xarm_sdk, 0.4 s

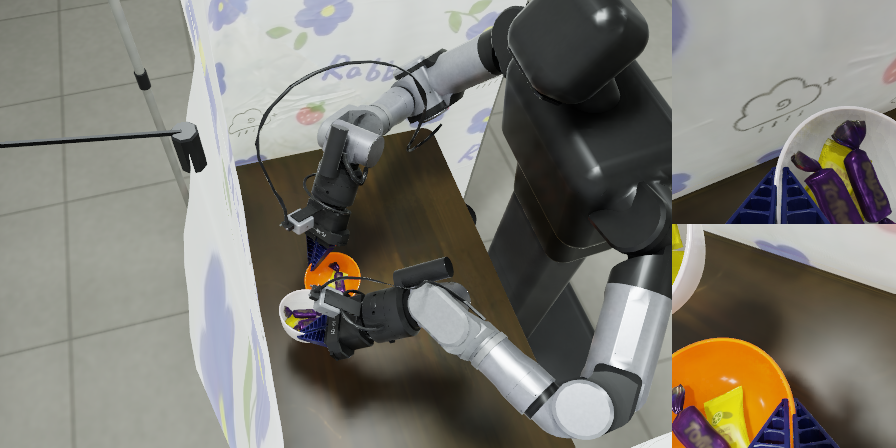R 470 -50 144, 45 50 -74, 51 -82 -25, 4. L 528 123 219, 81 -25 -53, -35 -93 -10, 5. Camera 574 544 1282, -13 -51 -85, -97 26 0
right.set_servo_cartesian([470.3, -50.0, 143.9, -161.7, -38.8, 20.3])
right.set_gripper_position(35)
left.set_servo_cartesian([527.8, 122.7, 218.7, -169.2, -57.7, -30.0])
left.set_gripper_position(44)

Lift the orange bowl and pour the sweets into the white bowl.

right.set_servo_cartesian([481.2, -30.2, 147.5, -161.0, -38.0, 23.7])
right.set_gripper_position(0)
left.set_servo_cartesian([524.7, 128.4, 224.5, -160.8, -57.9, -37.9])
left.set_gripper_position(0)
